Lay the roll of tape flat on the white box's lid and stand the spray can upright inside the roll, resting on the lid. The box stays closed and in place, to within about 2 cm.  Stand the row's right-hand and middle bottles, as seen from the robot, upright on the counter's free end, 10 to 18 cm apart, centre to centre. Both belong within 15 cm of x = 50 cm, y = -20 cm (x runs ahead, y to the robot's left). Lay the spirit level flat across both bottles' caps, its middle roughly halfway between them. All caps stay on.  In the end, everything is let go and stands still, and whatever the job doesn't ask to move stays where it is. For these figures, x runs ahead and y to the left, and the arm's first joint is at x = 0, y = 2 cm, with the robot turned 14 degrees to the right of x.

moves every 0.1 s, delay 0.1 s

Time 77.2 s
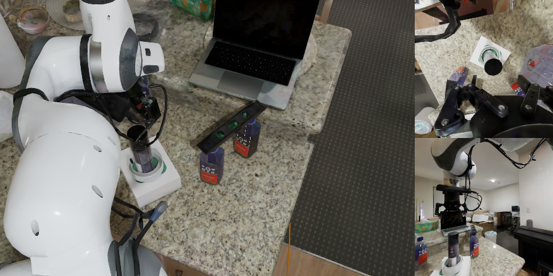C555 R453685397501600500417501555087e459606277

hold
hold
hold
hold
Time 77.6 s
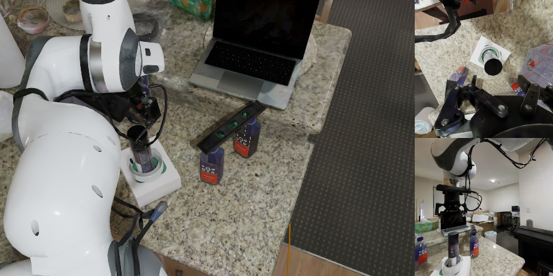C555 R453685397501600500417501555087e459606277

hold
hold
hold
hold
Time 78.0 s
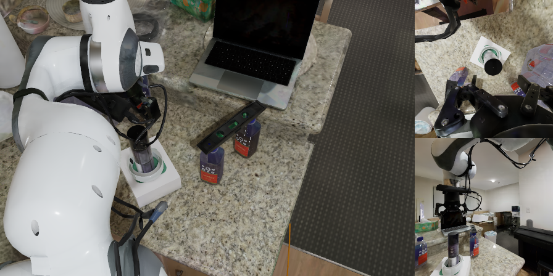C555 R453685397501600500417501555087e459606277

done
